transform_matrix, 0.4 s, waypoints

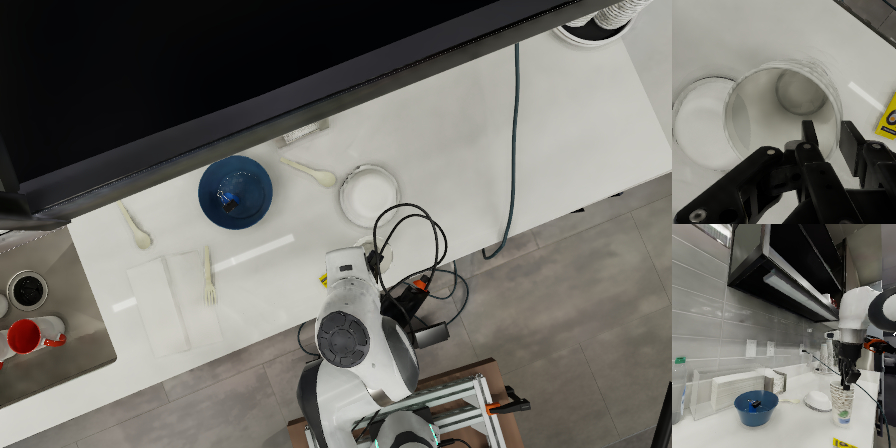R 472 -7 161, 15 -17 -97, -64 73 -23, 23. Camera 547 25 1013, 4 -1 -100, -28 -96 0
matrix: -0.754 -0.639 0.150 0.472 -0.657 0.734 -0.172 -0.007 0.000 -0.229 -0.974 0.161; gripper: 0.023

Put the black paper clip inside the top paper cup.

matrix: -0.843 -0.467 0.268 0.560 -0.484 0.875 0.003 0.122 -0.236 -0.127 -0.963 0.169; gripper: 0.052
